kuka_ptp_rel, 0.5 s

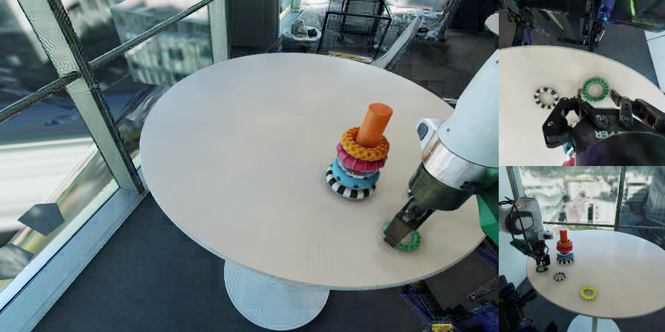R joints 12 8 6 -158 -3 166 13, 369 124 13, 0 0 -100, -15 99 0, 72. Camera 277 501 449, 61 -33 -72, -47 -88 1

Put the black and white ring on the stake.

PTP_REL {A1 -3.72, A2 -7.95, A3 -1.17, A4 -0.35, A5 3.09, A6 -7.70, A7 -7.49}
GRIP(87.8)
